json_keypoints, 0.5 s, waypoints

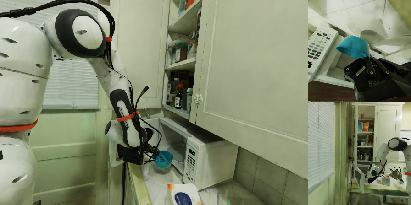R 584 61 109, 80 -20 -56, 2 95 -32, 7. Camera 53 -404 503, 71 69 -13, 70 -71 7
{"arm": {"points": [486.9, 85.0, 175.7, 583.3, 47.9, 113.1, 583.8, 73.6, 104.5]}}

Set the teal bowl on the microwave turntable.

{"arm": {"points": [644.3, 82.5, 179.2, 743.5, 66.8, 112.8, 740.3, 85.6, 106.6]}}
